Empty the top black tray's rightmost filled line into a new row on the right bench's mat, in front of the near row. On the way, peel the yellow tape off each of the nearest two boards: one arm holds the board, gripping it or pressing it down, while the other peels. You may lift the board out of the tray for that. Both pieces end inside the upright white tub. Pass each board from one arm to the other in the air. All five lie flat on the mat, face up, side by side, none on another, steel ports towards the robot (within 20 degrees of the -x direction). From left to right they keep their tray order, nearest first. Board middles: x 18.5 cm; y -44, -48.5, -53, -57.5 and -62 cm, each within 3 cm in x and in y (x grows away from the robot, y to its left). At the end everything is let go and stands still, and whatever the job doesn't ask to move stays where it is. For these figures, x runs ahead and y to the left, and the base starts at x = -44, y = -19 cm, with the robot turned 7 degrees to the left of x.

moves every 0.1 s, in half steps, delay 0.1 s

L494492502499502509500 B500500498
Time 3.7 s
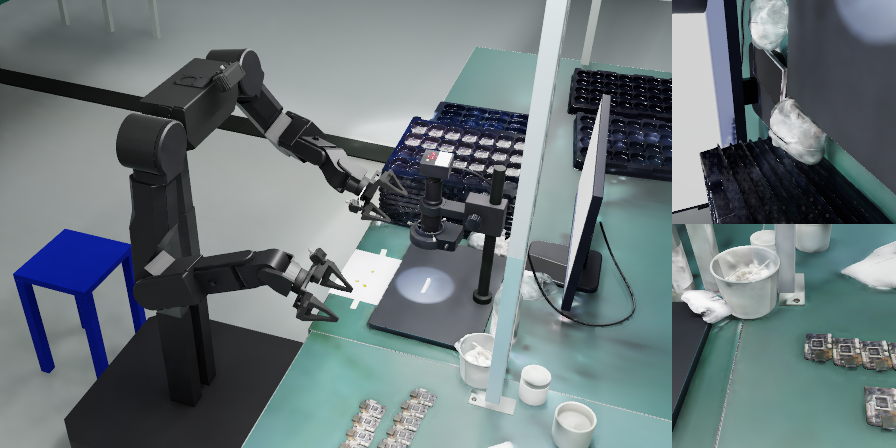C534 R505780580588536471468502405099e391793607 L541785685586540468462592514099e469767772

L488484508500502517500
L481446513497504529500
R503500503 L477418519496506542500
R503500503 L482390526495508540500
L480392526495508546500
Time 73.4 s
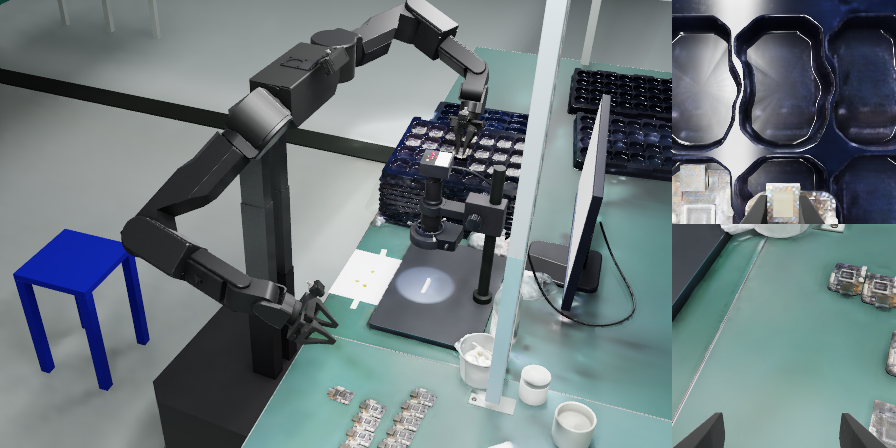C534 R500797580587550496495501400050e390753609 L588772737481587454406498535013e558694808

R511448610500442500500 L454448440493504499500
R510448613500440500500 L439466423490506498490
R507450612500440500500 L410484405490508503490
R511446610499440498500e537470438 L401494395491510504504
R517442609500440496500e551480436 L388498387492514506500
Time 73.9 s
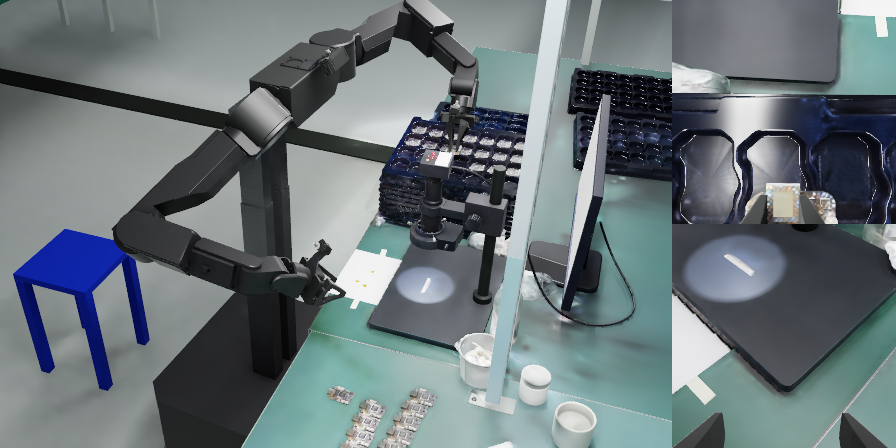C534 R502786606578549539544502410050e394742595 L578764721485585449405502532013e559693807

R521438608499440494500 L386502392493514508490
R513444607498440496500 L386500395493514508490
R512444608500440496500 L386502397492512506504
R516456603500450496500 L381502400492514506500
R519468600498460496500 L379502405493514508490
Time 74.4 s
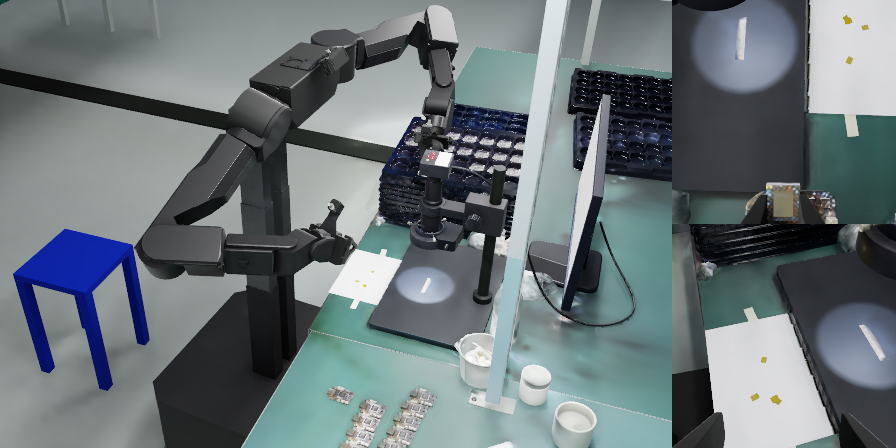C534 R507773632551547572581501442050e410741580 L557766694481581445406502535013e573697790

R518484589501474497500 L382502406492512506490
R521490581505484496500 L384500407492512506490
R512498557504492498500 L383500408490514507490
R507496539 L386500406489512505504
R502500519 L401500419491510504490
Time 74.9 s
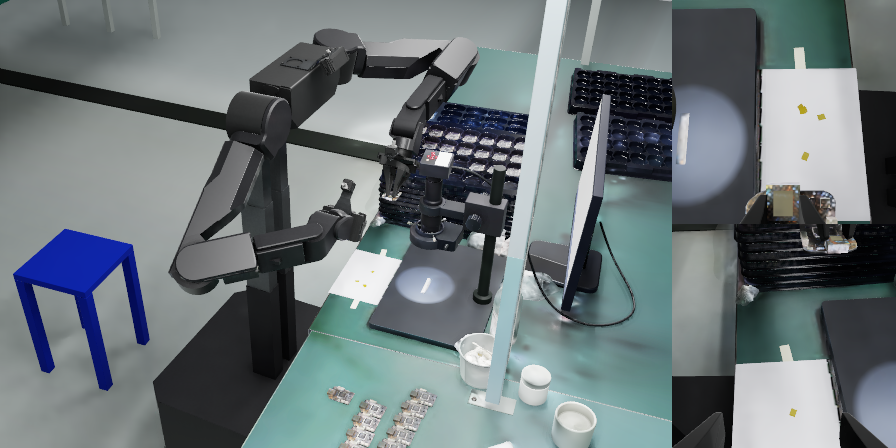C534 R512771649539546579589500455050e425751578 L532768670476577442408501539013e587709759

R500496509 L410498432492510506495
R497496504 L442496452495506503495
R497498504 L463496469496504502495
R497498504 L487494482
L497496493
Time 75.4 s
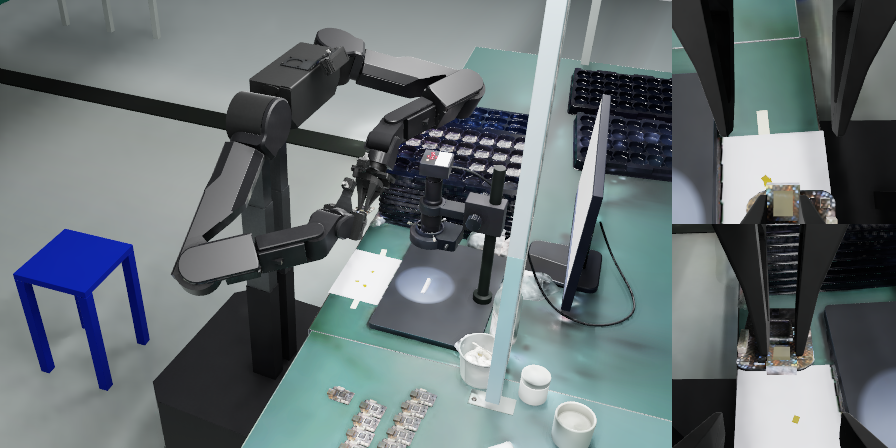C534 R512771650539546580590501456050e426752579 L516769657470574440410500544013e588719735

L503496496
L503496496
L503494496
L503494496
L502496499
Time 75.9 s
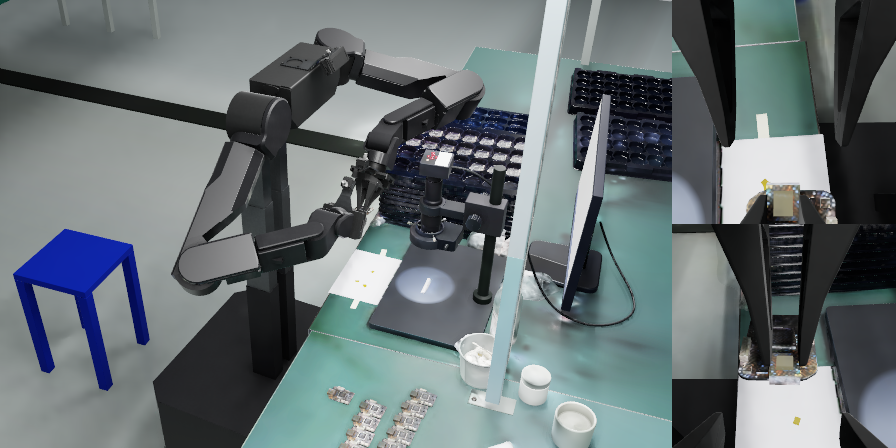C534 R512770651539546580590500456050e427752579 L515769657470574440410500544013e587720734

hold
hold
R502500504
R504502509
R508502521
R511502532
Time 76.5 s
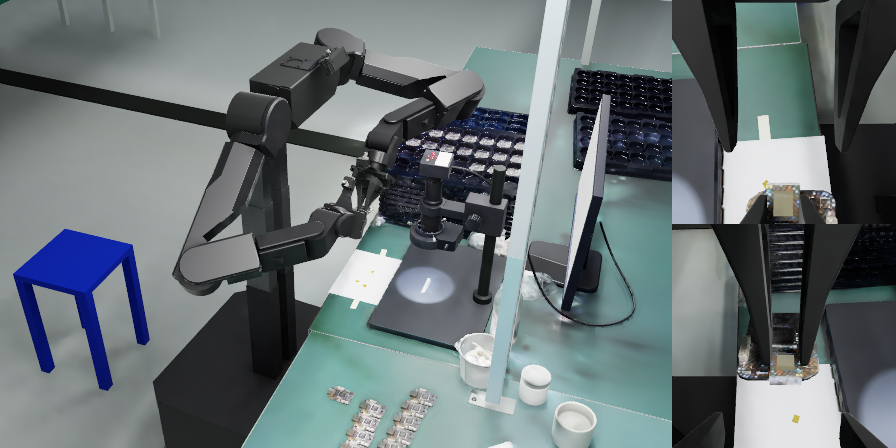C534 R513771651539547579590500456050e427753579 L516769656470574440410500544013e587720735

R511502537
R511502532
R509502523
R505500515
R503500507
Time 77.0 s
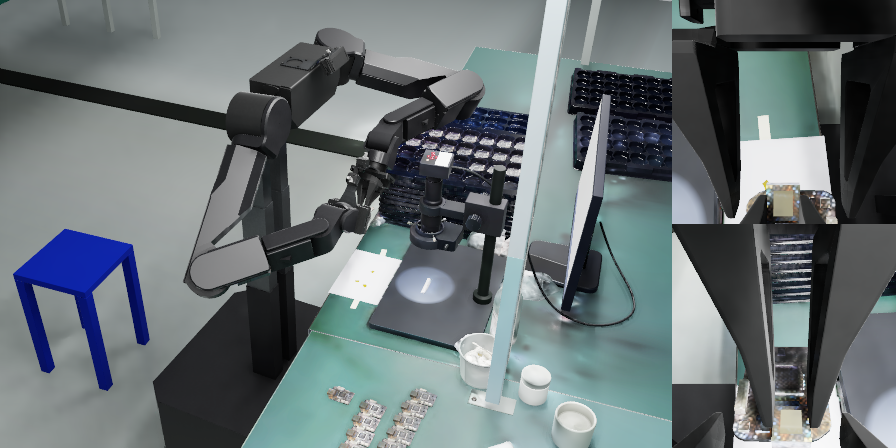C534 R515772658539546580590500456050e431759582 L516769656470574440410500544013e587720735

R502500504
hold
hold
R501500502502500499460
R501500502502500499460
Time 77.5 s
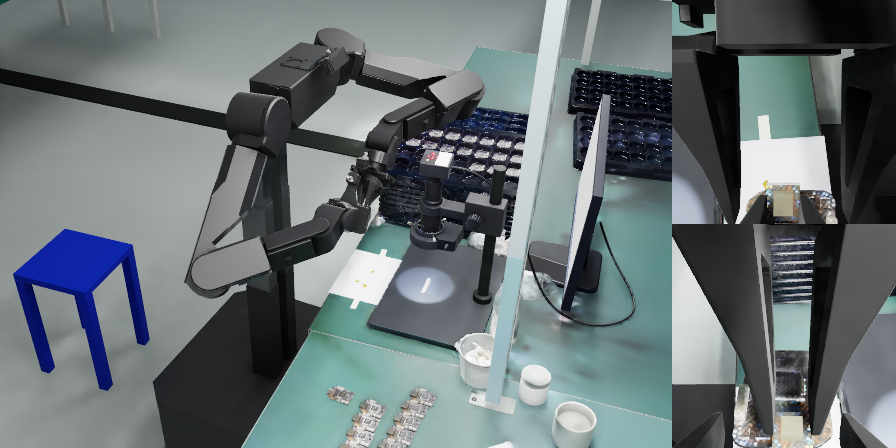C534 R515772658539546580590500456043e432759582 L516768656470574440410500544013e587720735

R500502500500502500464
R500502500500500500464
R499502503500500500464
hold
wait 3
L500502500500500500514
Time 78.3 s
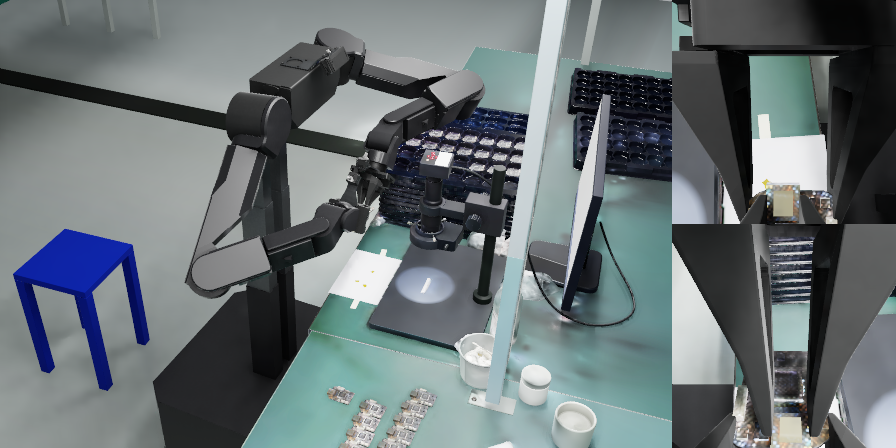C534 R515772658539546579590500456037e432760582 L516769657471574440410500544013e587720735

hold
hold
L500502500500500500491
L500502500500500500490
L500502500500500500494
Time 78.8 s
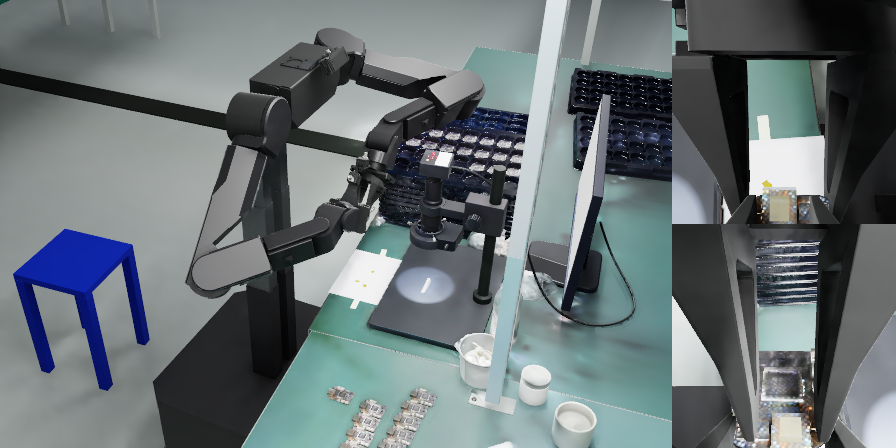C534 R516772658540546579590500456037e432760583 L516768656470574440410500544018e587720735

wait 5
L502498504
L503494505
L509490514496498502500
L512486521493498503500
L514490529482500509500
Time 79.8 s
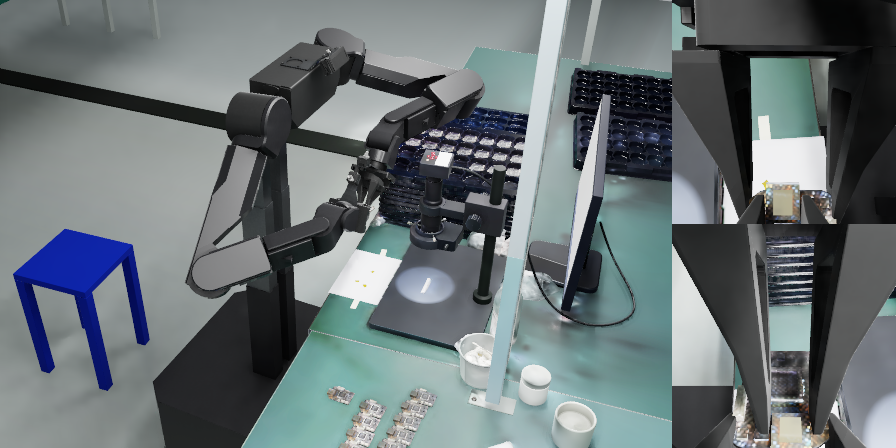C534 R516772658539546579590499456037e432760583 L516768658470573438410500544015e587720738

L513496532469500515500
L516514539471496518500
L515526540476496518500
L509530523484498512540
L511534508494496505540
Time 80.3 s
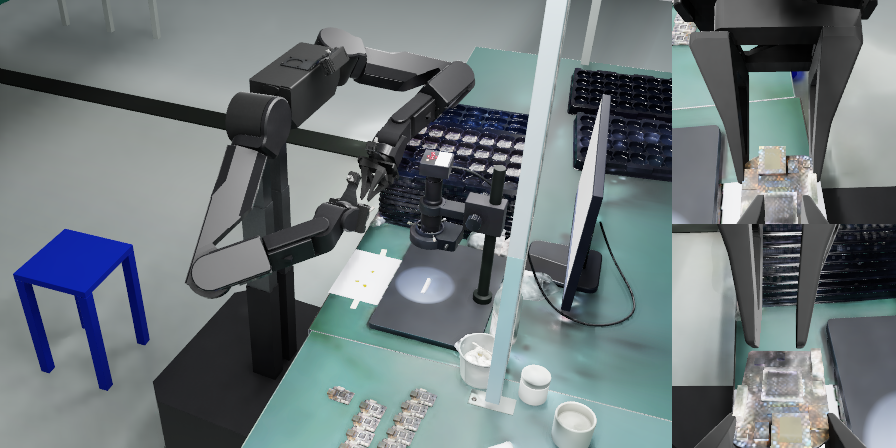C534 R516772658540546579590499456037e432760583 L518765664461548422411502545022e585724758

L501534493499498503531
L494538487503500501511
L491532486
L491524491e495528489
L496514497e496520500
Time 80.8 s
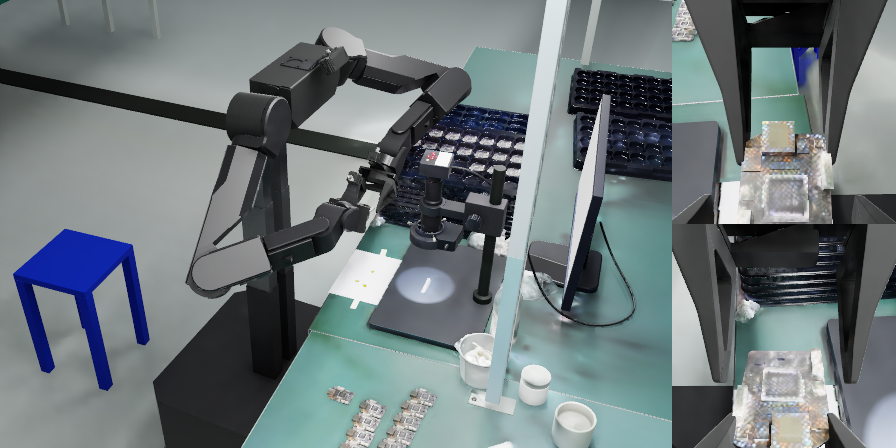C534 R516772658539546579590499456037e432760583 L518772663461547421411501545058e584729759

L500508496
L503502496500498500460
L503502496500498500460
L501502497500500500460
L499502498500500500465
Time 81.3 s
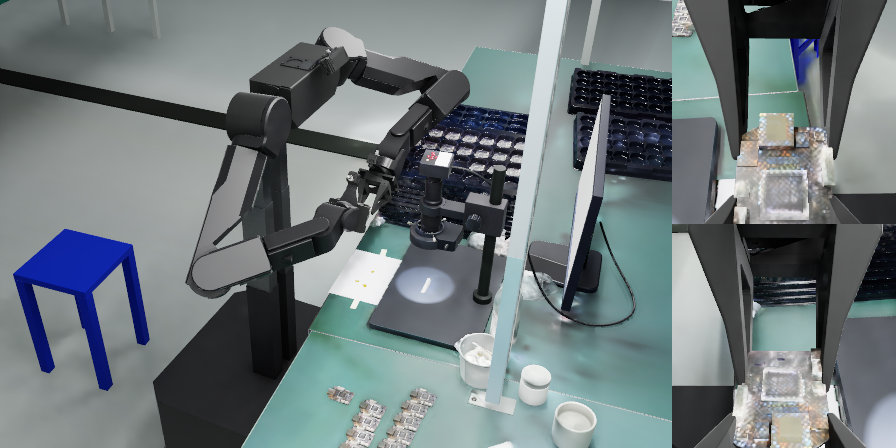C534 R516772659539546580590499456037e432760583 L518773663461547421410500544035e583731759

L501500497500500500465
L501500497500500500465
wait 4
R500500500500500500514
R500500500502500499514
R500500500502500499513
hold
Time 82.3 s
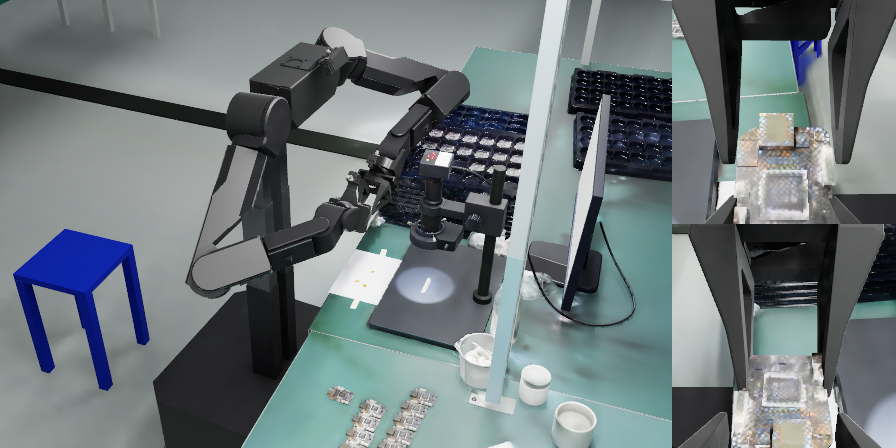C534 R516771659540546580590499456047e432760583 L518773662461547421410501544035e583731758

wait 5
R499494498
R499486498
R500470496495500503500
R499456494490500503500
R504446494482496500500
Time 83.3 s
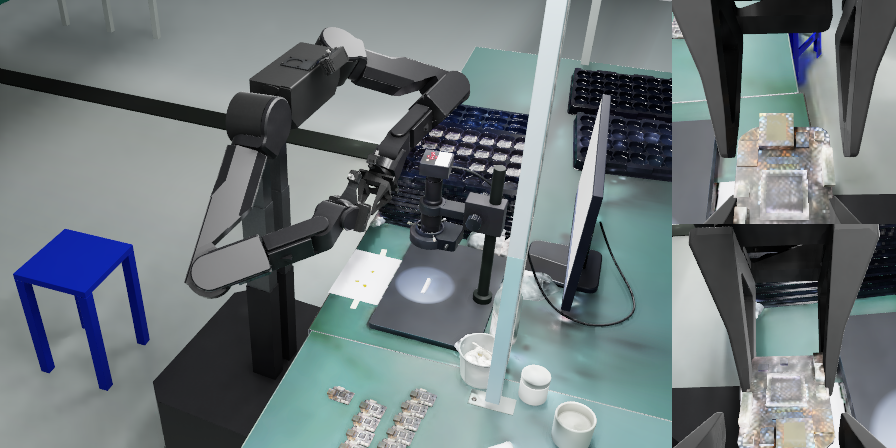C534 R515769658539548579589503454049e433759582 L518773662461547421410501544035e583731758

R504450500479496503500
R505466506482496500463
R503484510488494499463
R503502510495496498476
R507506510
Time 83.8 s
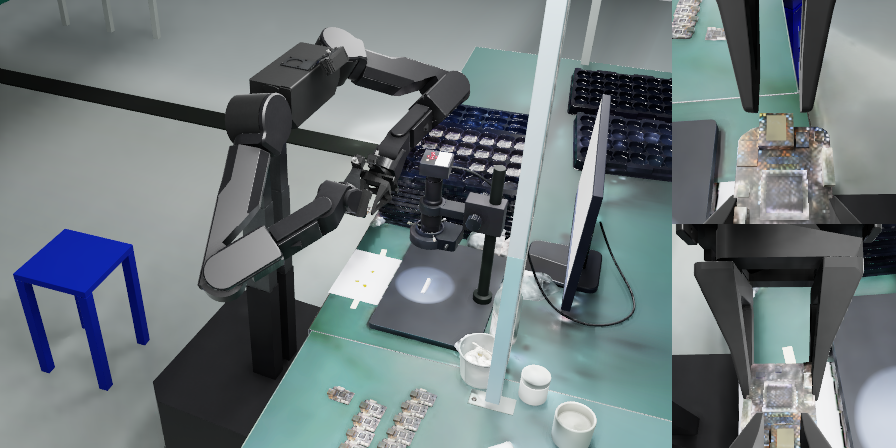C534 R516764657536560572589501455012e440755577 L518773662461547421410501544035e583731758

R506510508
R504508509
R502506504
R502506504
R501504502
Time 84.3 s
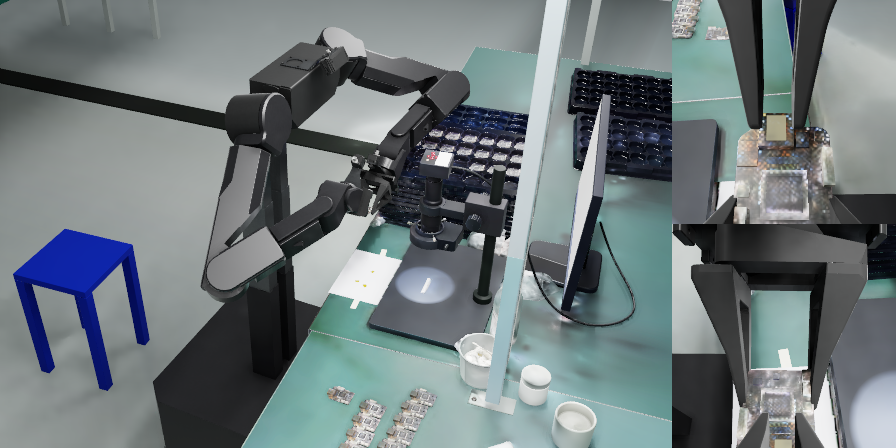C534 R516764658536559572590498456011e441757578 L518773662461547421410501544035e583731758

R501504502
R501504502
R501506502
R503504501
R503504501
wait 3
R504500498501502502500
R507500497501506502500
R505502496499504503500
R500504496496502502500
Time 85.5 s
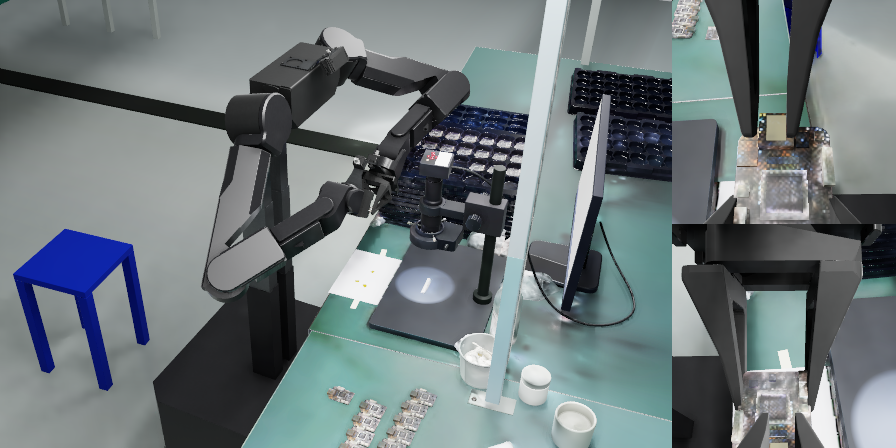C534 R517765658537559572589500455011e441757578 L518773662461547421410501544035e583731758

R497506495495500503500
R497508493495500503500
R497506493495500503500
R498506492493500503500
R500506491493500503500
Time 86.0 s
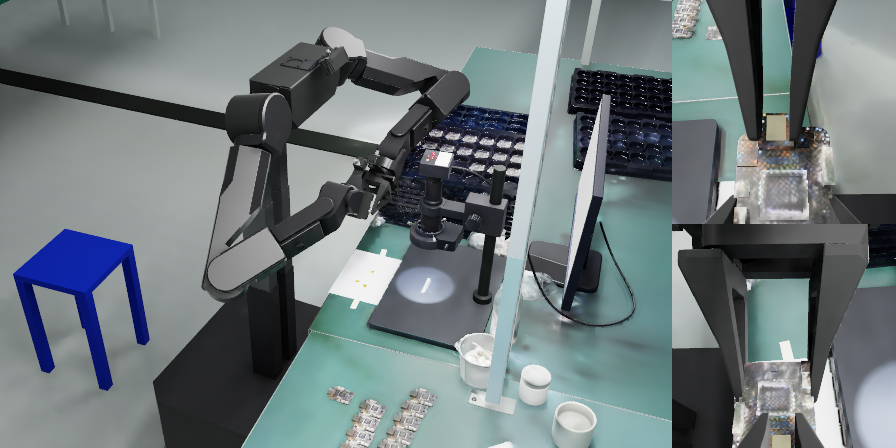C534 R516767658535562570589501455011e441757578 L518773662461547421410501544035e583731758

R498506492494500501500
R500500500500500500500
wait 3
R500500496
R502502495498502501500
R503502496498502501489
R501502497498500501489
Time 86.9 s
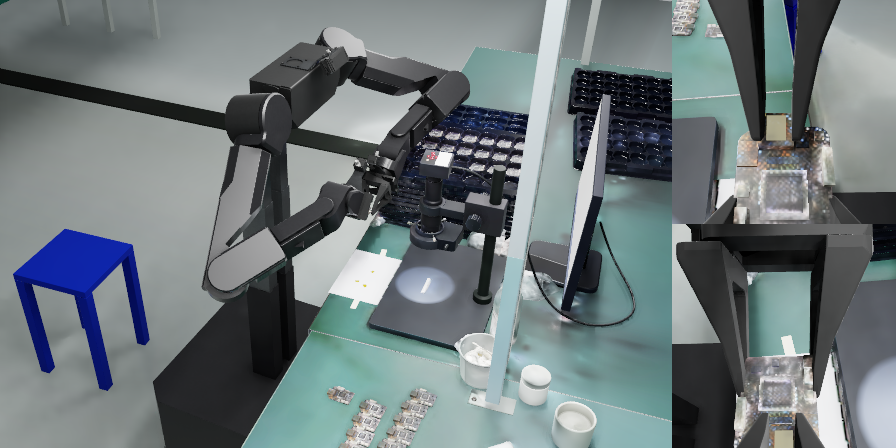C534 R516767658535563569589501454009e441757578 L518774662461547421410500544035e583731758

R499502498498500501495
R499502498498500501494
R499502498498500501494
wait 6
R499500498
R499498498
R499492498
R500486500
R500480500
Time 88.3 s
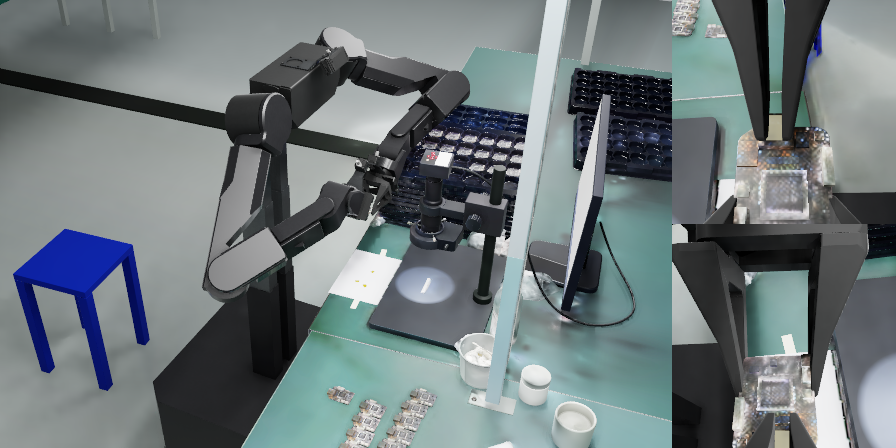C534 R517767658534564569588503453006e442757578 L518774662461547421410501544035e583731758

R500476500
R498470501 L497504504
R497464499 L497506504
R499466485497504495494 L498504501
R500468471498510496495 L498504501
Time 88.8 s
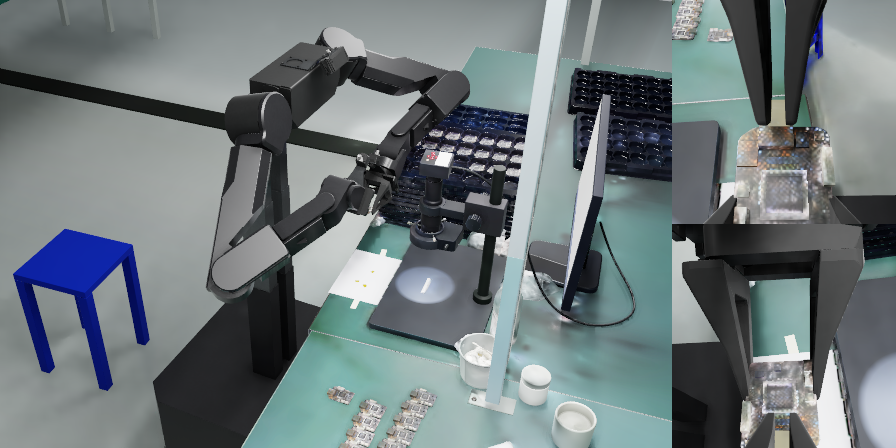C534 R516764657534565568588504453006e443755576 L518773662461546420410501544035e583731758

R504480447497524499494 L496502502
R507492432496534500495
R506512420495542504494
R507522412495548509494e426474507
R509526407495550509494e434482511
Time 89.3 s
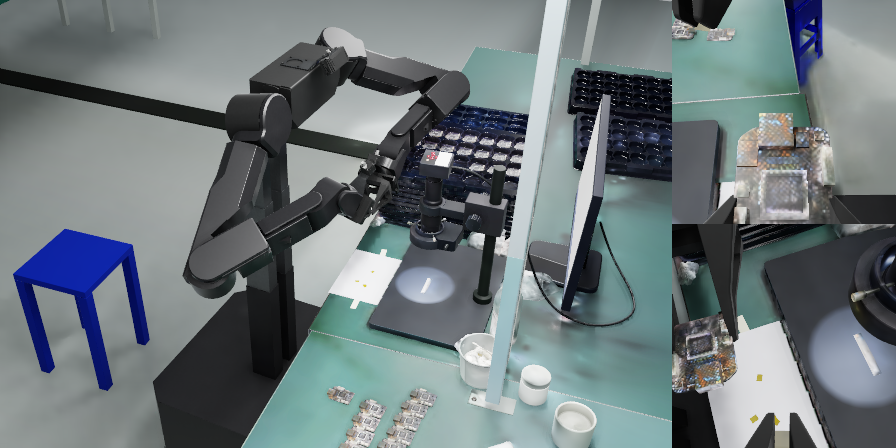C534 R519762641549568555572504430006e432747574 L518773662461547420410501544035e583731758

R515524406496552506494
R520530402495552509494
R526530401495550509494
R544534406497548508494
R558538408496546506495
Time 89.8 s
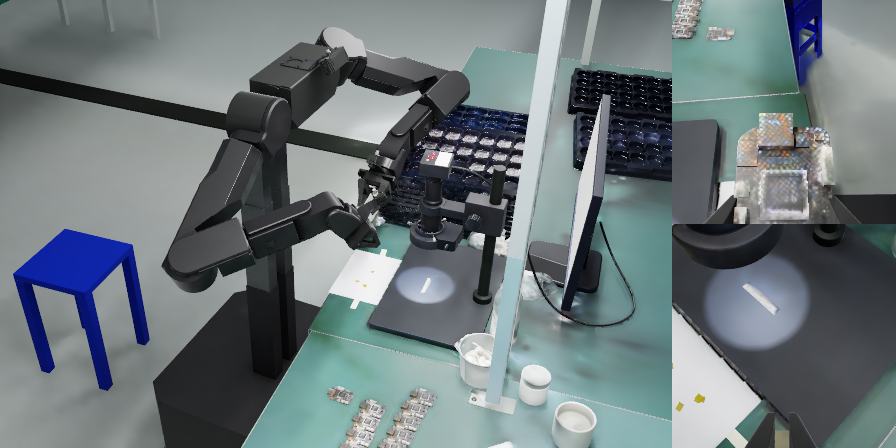C534 R525769617562574526534504406006e424746576 L518773662461547421410501544035e583731758

R585538417499542503494
R600536417499540503495
R609540417499540503494
R606544416498540505494
R605544419501540506495
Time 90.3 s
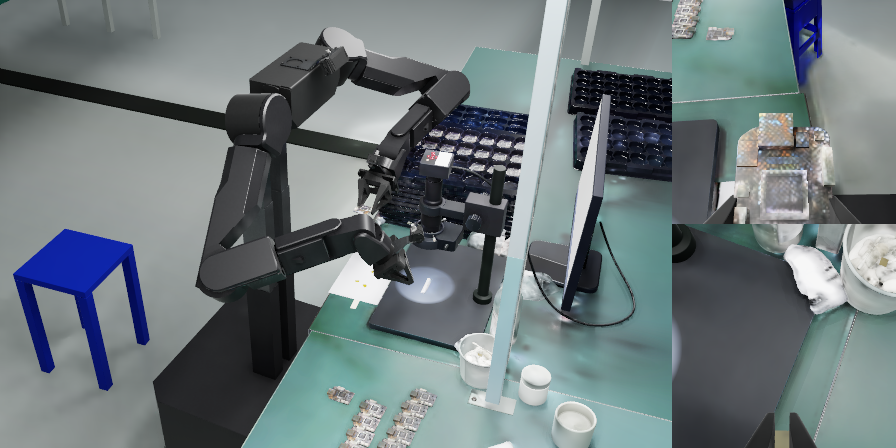C534 R545780596563578499497502400006e440758580 L518773662461547421410501544035e583731758

R604542417500540504494
R593538425500536504494
R580536435500530504494
R557524453499522503495
R540516468499516503495
